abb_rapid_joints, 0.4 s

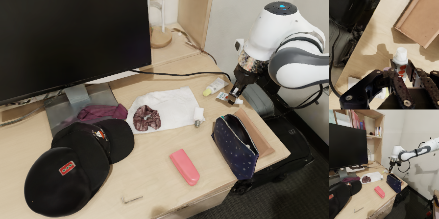R joints -68 60 68 -107 -63 123 6, 628 -91 58, 7 6 -100, -36 93 3, 23. Camera 316 398 686, 51 -33 -79, -54 -84 0
MoveAbsJ [-68.3,60.2,67.9,-107.3,-63.0,122.8,6.0], vmax, fine, tool0;
g_MoveTo 23.2;

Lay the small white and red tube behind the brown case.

MoveAbsJ [-67.3,61.4,64.5,-107.2,-65.7,127.0,6.0], vmax, fine, tool0;
g_MoveTo 10.4;
